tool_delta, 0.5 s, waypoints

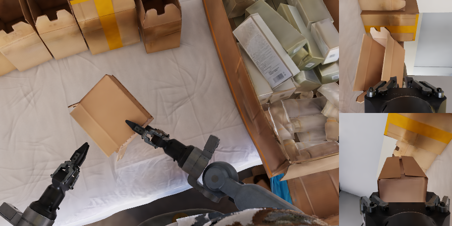R -107 907 296, -84 1 55, 19 94 29, 85. L -219 856 209, 47 5 88, 3 -100 5, 18. Camera 1071, 0 94 33, 100 0 0

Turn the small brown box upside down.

R506501497499501411485 L500489495499489501490
